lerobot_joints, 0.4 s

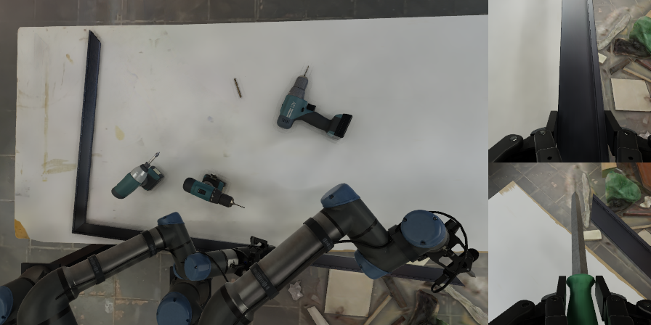R joints -141 -122 -66 -67 56 79, 260 -1077 283, -31 -52 -80, -73 67 -16, 29. L joints -156 -143 -71 -13 69 19, 165 -616 88, -6 -73 -68, -100 8 0, 45. Camera 483 -608 1199, 0 8 -100, 0 -100 -8
{"right_j1.pos": -141.2, "right_j2.pos": -121.9, "right_j3.pos": -66.3, "right_j4.pos": -66.9, "right_j5.pos": 55.7, "right_j6.pos": 78.8, "right_grip.pos": 33, "left_j1.pos": -156.0, "left_j2.pos": -143.0, "left_j3.pos": -70.8, "left_j4.pos": -12.8, "left_j5.pos": 69.4, "left_j6.pos": 19.3, "left_grip.pos": 51}

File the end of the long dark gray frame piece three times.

{"right_j1.pos": -141.1, "right_j2.pos": -120.7, "right_j3.pos": -74.0, "right_j4.pos": -60.6, "right_j5.pos": 55.0, "right_j6.pos": 76.8, "right_grip.pos": 0, "left_j1.pos": -156.0, "left_j2.pos": -143.0, "left_j3.pos": -70.8, "left_j4.pos": -12.8, "left_j5.pos": 69.4, "left_j6.pos": 19.4, "left_grip.pos": 6}
